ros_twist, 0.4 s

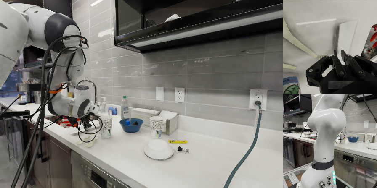R 426 -476 35, 46 -24 -85, 88 4 47, 21. Camera -433 -109 358, 67 -74 -10, -74 -67 0

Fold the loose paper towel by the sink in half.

twist: {linear: {x: -0.004, y: 0.000, z: 0.000}, angular: {x: 0.00, y: 0.00, z: -0.02}}
gripper: {position: 0.030}
